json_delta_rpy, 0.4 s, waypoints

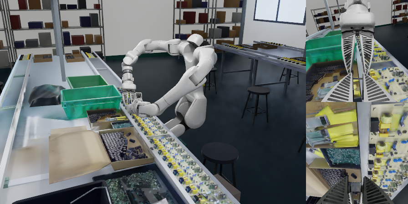R 461 -32 149, 15 66 -73, -99 7 -14, 30. L 463 7 155, -2 -95 -32, -99 7 -15, 20. Camera 912 1686 826, -32 -88 -34, -94 34 0

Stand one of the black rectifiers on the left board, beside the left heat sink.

{"right": {"position": {"x": 14.2, "y": -32.4, "z": 18.5}, "rotation": {"roll": -3.0, "pitch": 4.1, "yaw": -6.5}, "grip": 0.32}, "left": {"position": {"x": -3.9, "y": -4.6, "z": -0.4}, "rotation": {"roll": 2.9, "pitch": 0.2, "yaw": 0.5}, "grip": 0.08}}
